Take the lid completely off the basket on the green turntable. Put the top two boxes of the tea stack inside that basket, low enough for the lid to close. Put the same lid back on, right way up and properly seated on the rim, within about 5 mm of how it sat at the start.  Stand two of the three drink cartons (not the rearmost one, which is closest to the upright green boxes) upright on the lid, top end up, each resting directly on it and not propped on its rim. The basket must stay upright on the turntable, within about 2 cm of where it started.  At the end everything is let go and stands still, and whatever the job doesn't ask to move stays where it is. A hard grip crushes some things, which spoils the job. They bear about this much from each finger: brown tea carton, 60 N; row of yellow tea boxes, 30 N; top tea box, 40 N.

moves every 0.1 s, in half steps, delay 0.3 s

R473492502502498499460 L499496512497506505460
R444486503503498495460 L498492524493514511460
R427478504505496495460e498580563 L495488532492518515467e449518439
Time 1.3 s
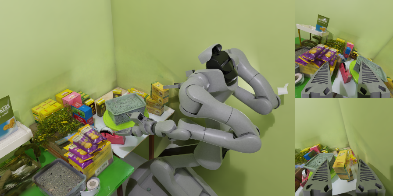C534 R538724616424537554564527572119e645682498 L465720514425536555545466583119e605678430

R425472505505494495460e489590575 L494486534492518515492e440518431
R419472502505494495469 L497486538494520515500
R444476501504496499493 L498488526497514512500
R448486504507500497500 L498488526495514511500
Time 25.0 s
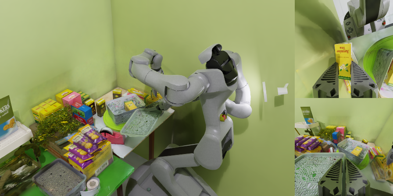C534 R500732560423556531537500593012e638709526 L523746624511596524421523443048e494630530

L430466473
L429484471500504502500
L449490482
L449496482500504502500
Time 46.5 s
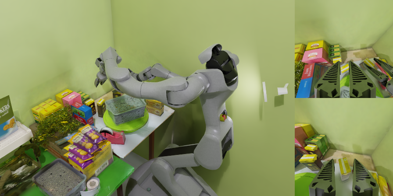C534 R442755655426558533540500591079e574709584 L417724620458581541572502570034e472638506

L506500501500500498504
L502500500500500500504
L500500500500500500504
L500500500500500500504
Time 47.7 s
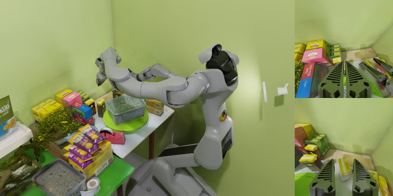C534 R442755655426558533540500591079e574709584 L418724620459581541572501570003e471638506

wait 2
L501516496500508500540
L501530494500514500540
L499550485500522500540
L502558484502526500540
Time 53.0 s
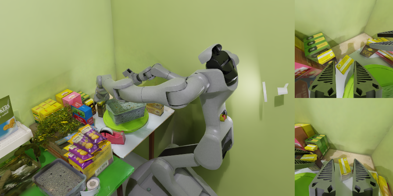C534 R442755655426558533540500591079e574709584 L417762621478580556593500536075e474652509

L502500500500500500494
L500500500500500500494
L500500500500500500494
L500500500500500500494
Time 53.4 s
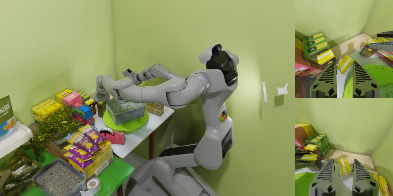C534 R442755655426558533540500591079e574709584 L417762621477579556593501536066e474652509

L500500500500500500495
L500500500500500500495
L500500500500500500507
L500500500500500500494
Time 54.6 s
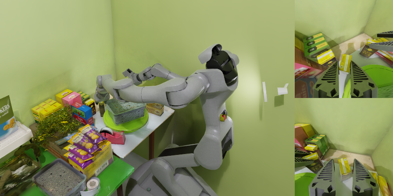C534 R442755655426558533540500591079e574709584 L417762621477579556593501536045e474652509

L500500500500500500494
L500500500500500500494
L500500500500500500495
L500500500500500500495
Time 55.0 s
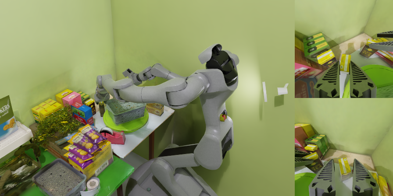C534 R442755655426558533540500591079e574709584 L417762621477579556593501536038e474652509

L500500500500500500507
hold
hold
hold
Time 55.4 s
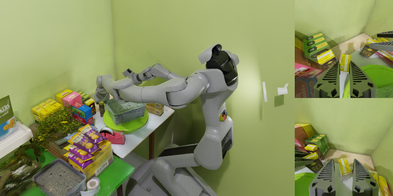C534 R442755655426558533540500591079e574709584 L417762621477579556593501536038e474652509

L500500500500500500504
hold
hold
hold
hold
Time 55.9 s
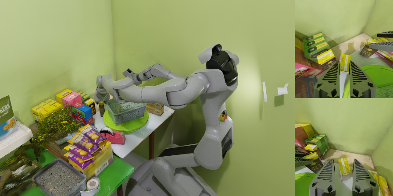C534 R442755655426558533540500591079e574709584 L417762621477579556593501536038e474652509

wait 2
L500496500
L500490500
L498482500
L496476501
L494480501
L496490501
L496494501
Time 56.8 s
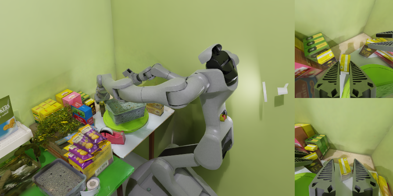C534 R442755655426558533540500591079e574709584 L418761621478580556593500536037e474651508

L495494503
L495494503
L497494503
L499494504
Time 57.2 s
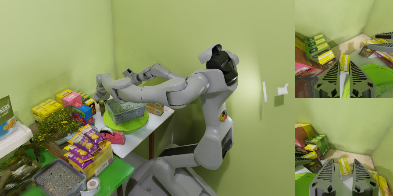C534 R442755655426558533540500591079e574709584 L418760620478580556593501536036e473650508

L500496502
hold
hold
hold
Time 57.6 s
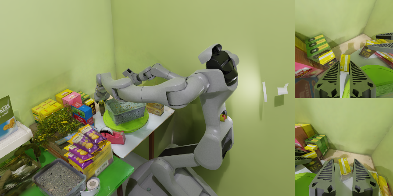C534 R442755655426558533540500591079e574709584 L418759621478580556593501536036e473650508

L495472503
L495446505500500500504
L493420504
L494410501
L492404498500498500500
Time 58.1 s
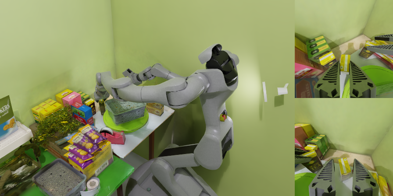C534 R442755655426558533540500591079e574709584 L418756621478580556593500536036e472648507

L495404497500496502500
L495402497
L497404495500498500500
L505406487e487478468
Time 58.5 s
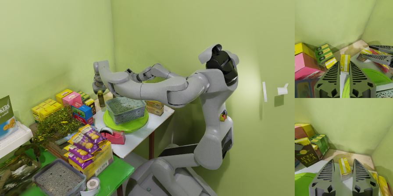C534 R442755655426558533540500591079e574709584 L417738622478579556593500537036e470640504

L515412479500496502500e483488457
L533460456
L545482447498498500500
L531498456
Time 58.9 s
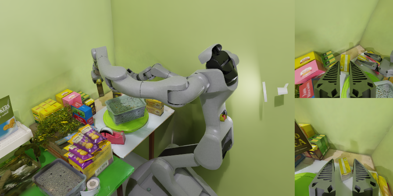C534 R442755655426558533540500591079e574709584 L418716622476578557592499539036e468633498

L533512454498498501500
L547512449
L539514458e491514453
L535514457500496500500e493508453
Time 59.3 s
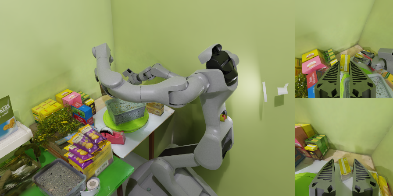C534 R442755655426558533540500591079e574709584 L425710614475578557591500541036e464635487

L540502452
L532506458
L530510462
L533508465500496500500
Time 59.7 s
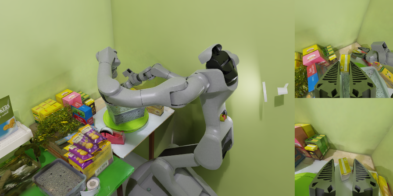C534 R442755655426558533540500591079e574709584 L435711605474578556591500542036e462638477

L532508467
L525506473e501486471
L520506478e502478476
L510492484
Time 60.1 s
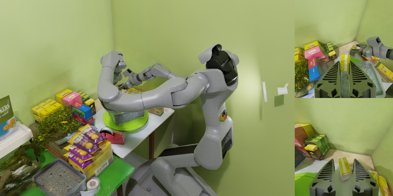C534 R442755655426558533540500591079e574709584 L442711598473578556590500543036e462640469

L509494488
L509502488
L509504490e502480490
L509506490e502476490
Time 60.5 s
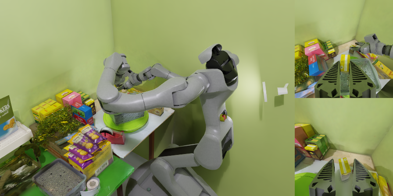C534 R442755655426558533540500591079e574709584 L446712594473578556590500543035e462637465

L503490497
L503492495
L508502492500498500500
L503502495
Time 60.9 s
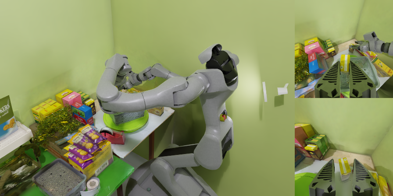C534 R442755655426558533540500591079e574709584 L448712592473578556590500544035e463635463

L503504497e502482499
L500506498e502482499
L497490503
L498496501
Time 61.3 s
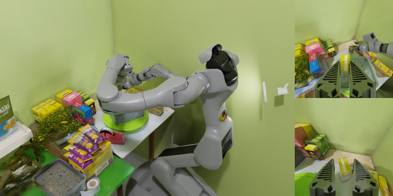C534 R442755655426558533540500591079e574709584 L449712591472578556590500544035e463634462

hold
L500504498
L500504498
hold
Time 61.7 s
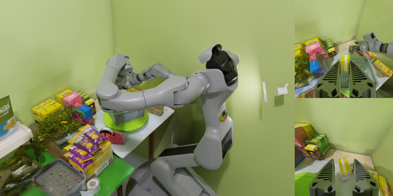C534 R442755655426558533540500591079e574709584 L449711591472578556590500544035e463632462

hold
hold
hold
hold
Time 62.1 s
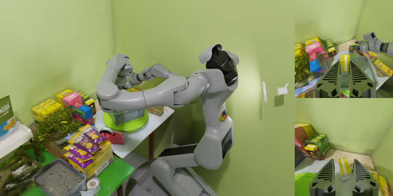C534 R442755655426558533540500591079e574709584 L449712591472578556590500544035e463633462

L502514500500500508500
L504530501501500515500
R500516500 L506538499502500511500
R500532502 L506534499501500506500
R500538498 L502530499e499498506
R501536496 L500526500e499492506
R501522496500500500494 L494498507501500502528
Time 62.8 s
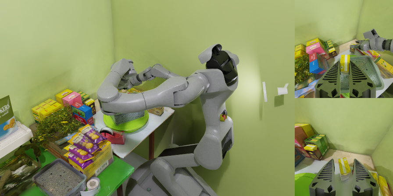C534 R442757655426558533541500591079e574709584 L450717591467575557589506544035e463635462

R501510496500500500494 L495498503501500502528
R499502498500498500488 L498498501500500502516
R500502500500498498488
R500502500502500499488
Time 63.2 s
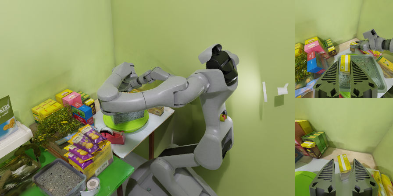C534 R442762655426558533541501591075e575709583 L450721591466575556589507544053e462636463

R500502498500500500488 L500504498
R499502496500500500488
R500502498500500500488
R500502498500500500488
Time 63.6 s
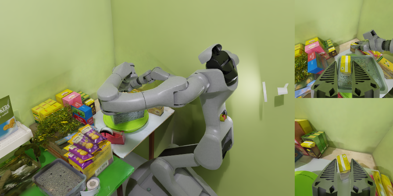C534 R442762656426558533541500591055e575709583 L450720591465575556589508545061e462635463

R500502498500500500488
R500502498500500500488
R500502498500500500494
R500502498500500500494
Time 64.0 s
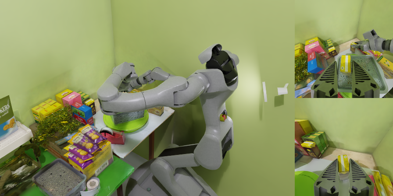C534 R441762655426558533541500591045e575709583 L450721591465575556589508544061e462636463

R500502500500500500494
R500502500500500500504
L504476493
L508454485
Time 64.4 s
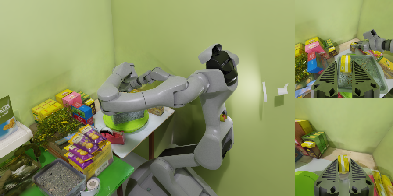C534 R441762655426558533541500591044e575710583 L450721591465575556589508544061e462635463

R500498498 L490442471504500501500
R500494498 L479446456504502499500
R500494500 L479460458e515468444
R500490502 L471476458505500497500e518478442
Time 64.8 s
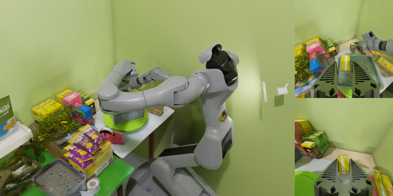C534 R441762655426558533541500591044e575710583 L451716589466576556589508544061e463633461

R500488502 L468482460505502497500
R499486504 L465490457504500499500
R499486506 L471490466
R498488508 L479496475502500499500
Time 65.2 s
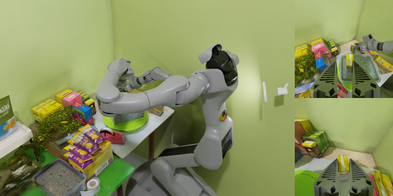C534 R442761654426559533540500592044e575710583 L447710581469575558590504543061e466628450

R500488508 L484498480
R500486508 L484498482
R498486508 L485498484502500500500
R500488510 L487496487
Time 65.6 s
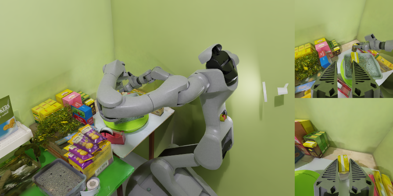C534 R442761654426559532540500592044e575710583 L443708575470574560591502542061e469628442

R500488510 L491500488
R498486510 L492500490500502500500
R500486510 L492500492
R500486510 L490498491
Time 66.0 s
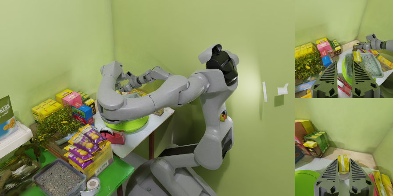C534 R442760654426559532540500592044e575710583 L441708572470574561591501542061e470628439

R498490508 L492498492
R499494504 L493498494
L494498499
L496498501
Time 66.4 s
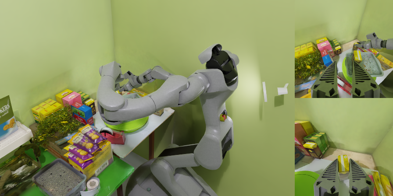C534 R442759654426558533540500592044e575709583 L440708570472574561591501542061e471628437

hold
hold
hold
hold
hold
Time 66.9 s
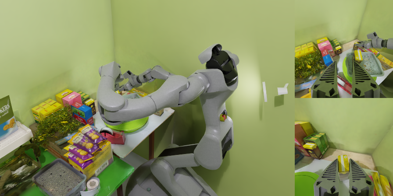C534 R442758655426558533541500591044e575709583 L439708570471574561591501542061e471628437

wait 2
R497474497
R495446495
R498408489503512505500
R506390485506524510500
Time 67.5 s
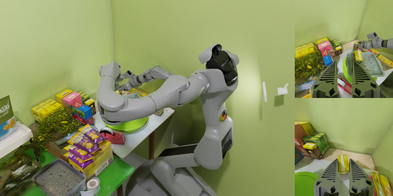C534 R442758655426558533541500591044e574709583 L439707570471574561591501542061e471628437

R507392469507528512500
R514396468507532512500
R516394465507532514500
R519394463507532514500
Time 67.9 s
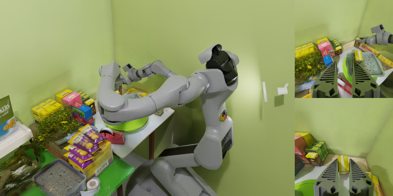C534 R443739654428554544552498586044e571709576 L439707570471574561591501542061e471628437

R534414442506522512500
R550430426504512511500
R559468434503504505500
R553494441502496500500e555528476
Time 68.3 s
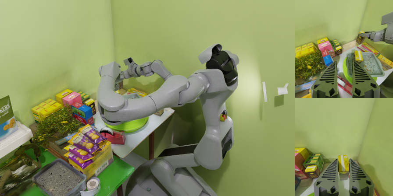C534 R448718649437544563570499571044e567709559 L439707570471574561591501542061e471628437

R554504445500494498500e559530487
R535504465
R531504462502494500500
R536502445502492500500
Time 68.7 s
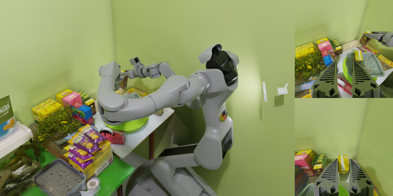C534 R459711637436541565572500570044e574712549 L439707570471574561591501542061e471628437

R542506436500490500500
R529506455500494500500
R522506452500494500500
R518504441500492500500
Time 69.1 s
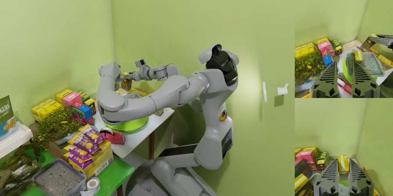C534 R467710628434540563569500572044e583716546 L439707570471574561591501542061e471628437

R519504445500494500500
R517504455500496498500
R511502472
R507502477500498500500
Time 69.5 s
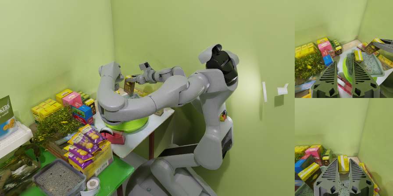C534 R472711618431540560566501575044e591717541 L439707570471574561591501542061e471628437

R506500475502496500500
R504498476
R502498482
R502498484
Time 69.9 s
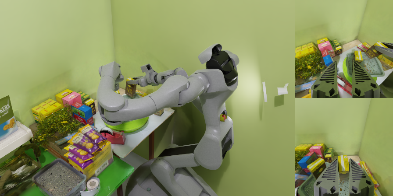C534 R474711612430540559564500577044e595717538 L439707570471574561591501542061e471628437

R501498486
R501498488
R501498488500498502500
R501496486e508496483
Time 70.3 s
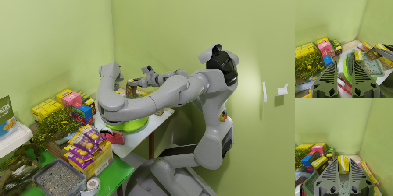C534 R475712609429540558564500577044e597718537 L439707570471574561591501542061e471628437

R499498487e504496482
R497500487
R496498491
R496498493
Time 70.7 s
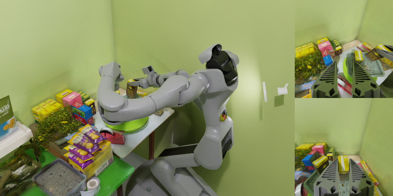C534 R476711608429540558564500577044e598717536 L439707570471574561591501542061e471628437

R495498495
R497498495
R497498495
R499498498
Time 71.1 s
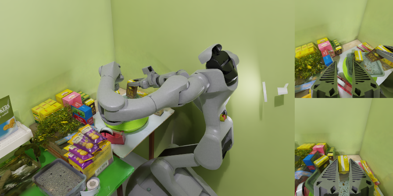C534 R476712607429540558563500577044e599717535 L439707570471574561591501542061e471628437

hold
hold
hold
R494514499499500496500
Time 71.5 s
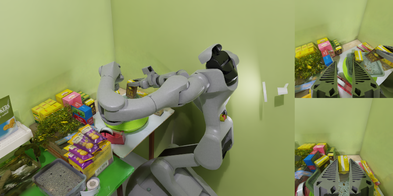C534 R475711607429540558563500578044e598717535 L439707570471574561591501542061e471628437

R488530497496500491500
R490530500496500491500
R497524505
R501522506
R501524506
R501518504500500500519
